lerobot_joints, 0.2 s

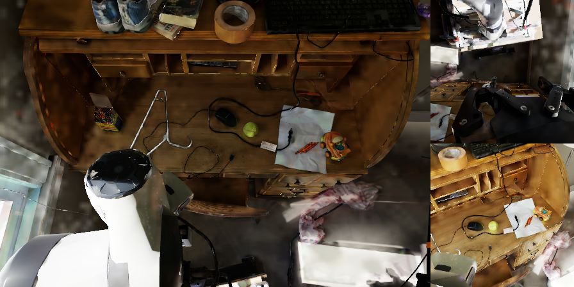R joints -2 -41 0 -135 6 81 8, 269 19 615, -23 9 -97, 17 98 5, 88. Camera 255 -106 1222, 34 -7 -94, -20 -98 0
{"j1.pos": -1.8, "j2.pos": -41.3, "j3.pos": -0.1, "j4.pos": -135.4, "j5.pos": 5.8, "j6.pos": 81.1, "j7.pos": 7.6, "grip.pos": 100}

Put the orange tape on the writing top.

{"j1.pos": -3.2, "j2.pos": -32.4, "j3.pos": -3.2, "j4.pos": -127.5, "j5.pos": 2.0, "j6.pos": 87.8, "j7.pos": 3.3, "grip.pos": 92}
